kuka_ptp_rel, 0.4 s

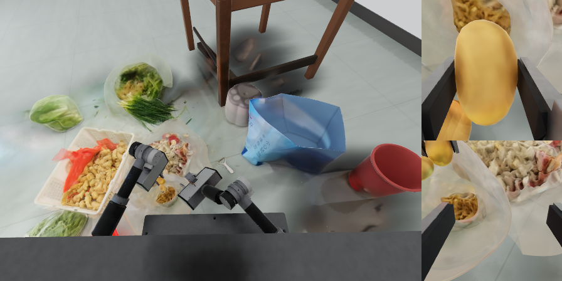R joints 100 -98 -131 -87 5 55 -7, 413 113 322, 48 52 -71, 73 -68 0, 55. L joints -85 -101 119 -104 12 104 -89, 438 251 256, -1 0 -100, 89 -45 -1, 31. Torso joints 146. Base. Camera 145 -2 1066, 53 1 -85, -1 -100 -3

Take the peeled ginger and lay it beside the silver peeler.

R: PTP_REL {A1 1.74, A2 0.21, A3 -2.53, A4 0.53, A5 0.54, A6 -0.21, A7 2.13}
R: GRIP(55.2)
L: PTP_REL {A1 -7.90, A2 -2.23, A3 5.92, A4 9.14, A5 -2.64, A6 -0.08, A7 -7.10}
L: GRIP(24.5)
SET_base({forward 0.2, left 0.0, turn_left -0.07})
